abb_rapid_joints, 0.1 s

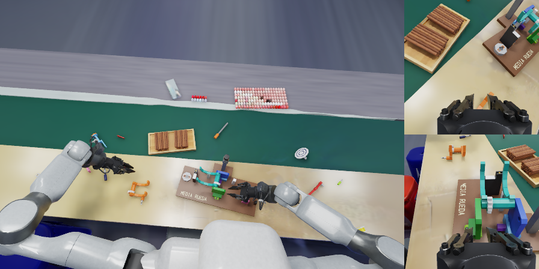R joints 16 9 -75 125 50 -19 -30, 327 -91 117, 12 69 -71, 98 -17 0, 27. L joints 89 22 -27 -87 -70 13 61, 388 398 163, 9 -58 -81, -78 -55 31, 27. Camera 69 37 1256, 44 2 -90, 8 -100 1
T_ROB_R: MoveAbsJ [15.7,9.1,-74.7,124.6,49.7,-19.1,-30.4], vmax, fine, tool0;
T_ROB_R: g_MoveTo 26.6;
T_ROB_L: MoveAbsJ [88.9,22.2,-26.5,-87.4,-69.7,13.5,60.9], vmax, fine, tool0;
T_ROB_L: g_MoveTo 26.8;

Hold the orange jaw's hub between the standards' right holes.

T_ROB_R: MoveAbsJ [15.9,9.0,-74.7,124.6,49.3,-19.2,-30.3], vmax, fine, tool0;
T_ROB_R: g_MoveTo 26.8;
T_ROB_L: g_MoveTo 27.5;
